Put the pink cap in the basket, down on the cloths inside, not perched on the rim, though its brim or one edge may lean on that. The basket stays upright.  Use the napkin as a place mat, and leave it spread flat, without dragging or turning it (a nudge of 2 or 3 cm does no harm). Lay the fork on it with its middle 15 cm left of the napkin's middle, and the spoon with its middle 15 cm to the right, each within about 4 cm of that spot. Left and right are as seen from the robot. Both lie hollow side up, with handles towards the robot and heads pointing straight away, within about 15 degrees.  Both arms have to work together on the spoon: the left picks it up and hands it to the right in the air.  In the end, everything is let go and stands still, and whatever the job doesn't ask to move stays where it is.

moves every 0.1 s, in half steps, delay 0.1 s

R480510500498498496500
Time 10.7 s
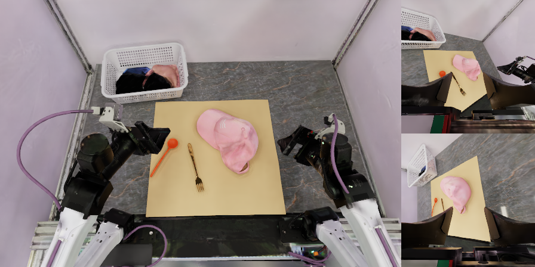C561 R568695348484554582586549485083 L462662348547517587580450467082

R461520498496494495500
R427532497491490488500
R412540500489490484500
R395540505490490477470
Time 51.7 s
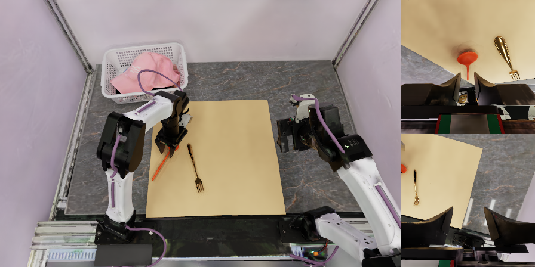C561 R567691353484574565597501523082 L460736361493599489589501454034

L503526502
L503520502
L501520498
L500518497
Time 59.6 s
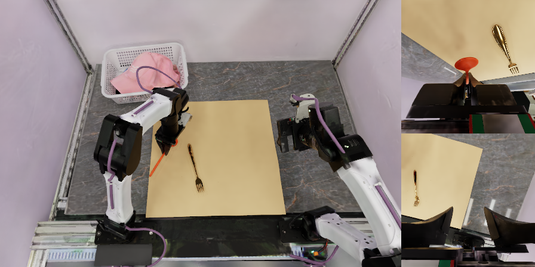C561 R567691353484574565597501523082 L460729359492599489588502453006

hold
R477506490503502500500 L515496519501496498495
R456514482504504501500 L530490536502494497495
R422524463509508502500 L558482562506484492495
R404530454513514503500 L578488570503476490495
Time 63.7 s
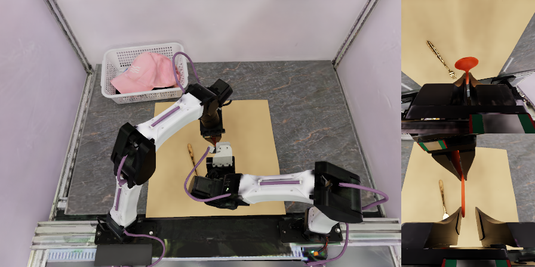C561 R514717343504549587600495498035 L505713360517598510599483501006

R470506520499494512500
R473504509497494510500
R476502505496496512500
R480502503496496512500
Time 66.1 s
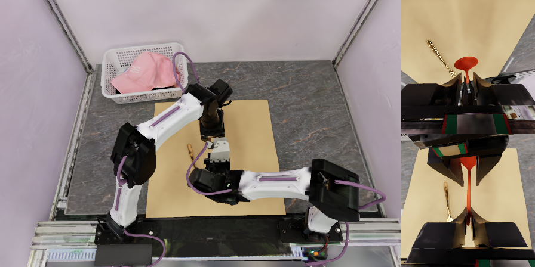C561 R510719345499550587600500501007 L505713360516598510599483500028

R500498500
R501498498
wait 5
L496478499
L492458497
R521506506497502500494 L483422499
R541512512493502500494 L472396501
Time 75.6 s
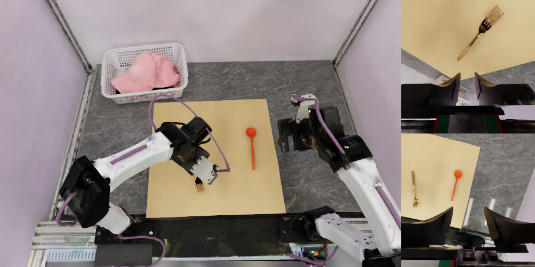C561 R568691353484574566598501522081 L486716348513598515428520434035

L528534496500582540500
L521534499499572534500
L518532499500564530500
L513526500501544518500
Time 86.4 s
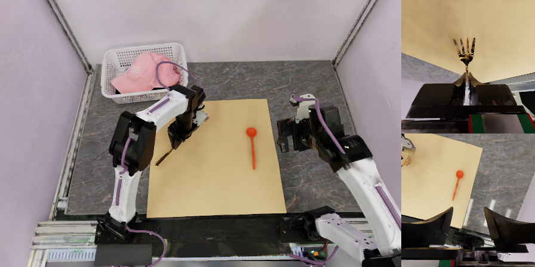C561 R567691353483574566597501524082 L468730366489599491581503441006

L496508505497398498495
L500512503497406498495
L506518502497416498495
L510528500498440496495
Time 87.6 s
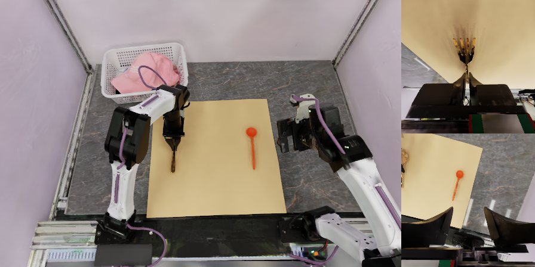C561 R567691353483574566597501524082 L466737367496599488600504497006

L503508492495494496495
L502506491495494496495
L503504492495494496495
L503504492497494498495
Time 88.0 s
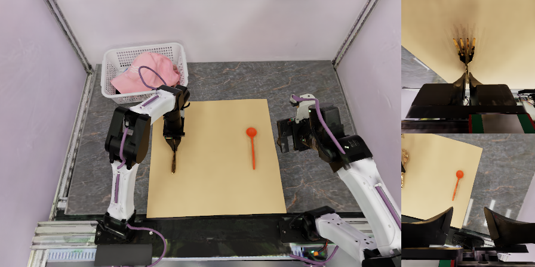C561 R567691353483574566597501524082 L466738366497599487600503498006

L502502494
L501502496
hold
hold
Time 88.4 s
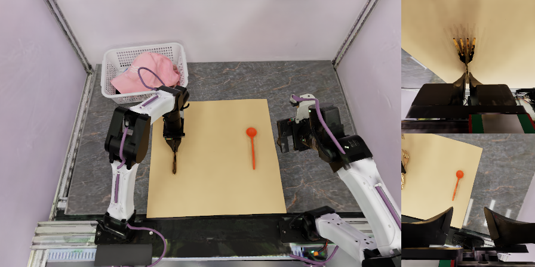C561 R567691353483574566597501524082 L466738366498599485600502500006

hold
L497500500500502500523
L497500500500502500523
L498500499500502500520
hold
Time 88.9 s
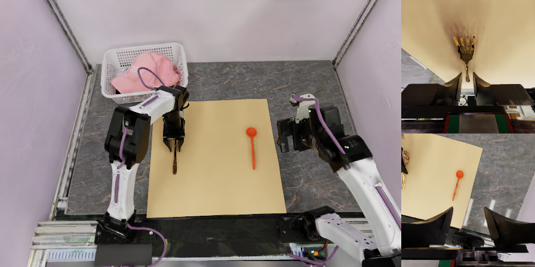C561 R567691353483574566597501524082 L466738366498599485600502500028

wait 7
L502478501
L502456501
L502430501510500500500
L503402502520500500500
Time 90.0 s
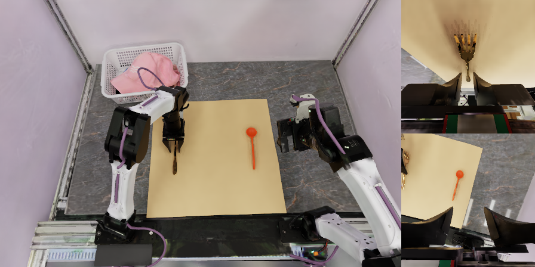C561 R567691353483574566597501524082 L466738364497599483600503499028

L506380499541498499532
L506368492556498500532
L509376479562498502540
L512392484564496501524
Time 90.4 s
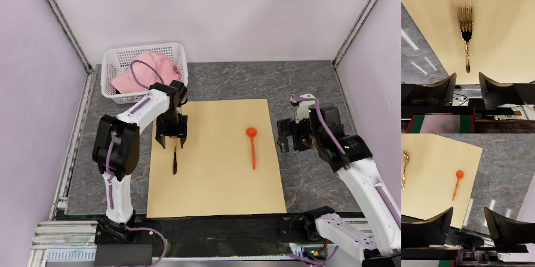C561 R567691353483574566597501524082 L466720361499600502600501498064

L512414497559494502518
L508428503550492503506
L506442512539490502500
L503454512530490503500
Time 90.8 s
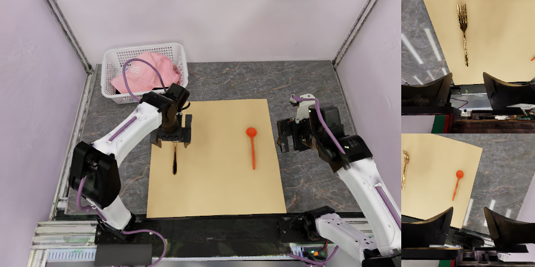C561 R567691353483574566597501524082 L468708357500597525600501497081

L502470514522490501500
L499480514516492502500
L499486514513492500500
L501486516513494500500
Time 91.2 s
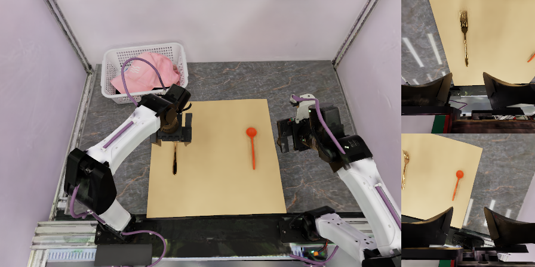C561 R567691353483574566597501524082 L468706357498596529600503498081

L502486514513494500500
L502484514513494500500
L503486512511496499500
L503488510508498499500
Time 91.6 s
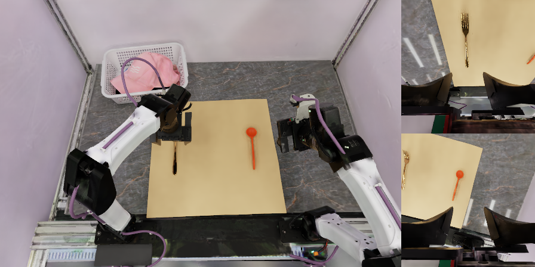C561 R567691353483574566597501524082 L468705358497595532600503500081

L501494506
hold
hold
hold
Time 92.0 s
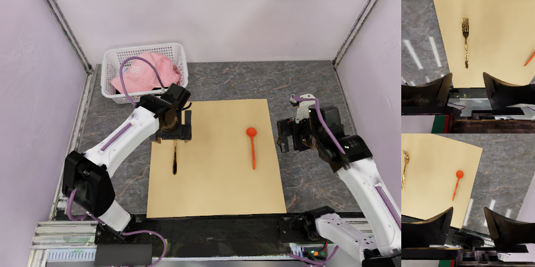C561 R567691353483574566597501524082 L468704359497594534600502501081

hold
hold
hold
hold
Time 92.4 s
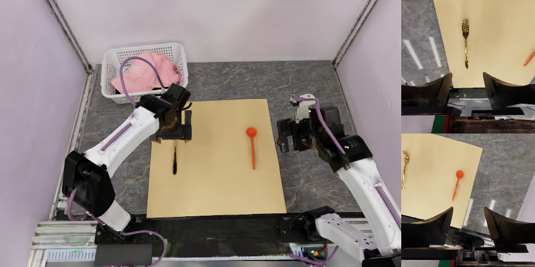C561 R567691353483574566597501524082 L468704359497594534600502501081

hold
hold
hold
hold
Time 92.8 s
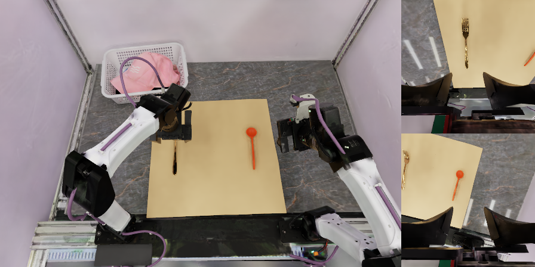C561 R567691353483574566597501524082 L468705359497594534600502501081

hold
hold
hold
hold
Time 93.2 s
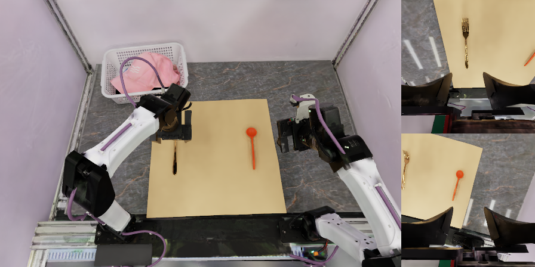C561 R567691353483574566597501524082 L468705359497594534600502501081

done
